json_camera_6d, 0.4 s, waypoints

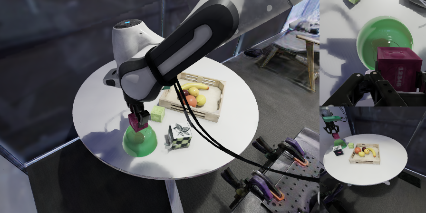R -81 52 640, -1 72 70, 55 58 -59, 48. Camera 630, 0 -71 -71
{"arm": {"position": [-0.081, 0.052, 0.640], "rotation": [0.833, -0.380, 0.401, 0.553, 0.583, -0.595], "gripper": 0.048}}

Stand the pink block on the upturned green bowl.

{"arm": {"position": [-0.084, 0.054, 0.643], "rotation": [0.835, -0.384, 0.393, 0.550, 0.585, -0.596], "gripper": 0.008}}
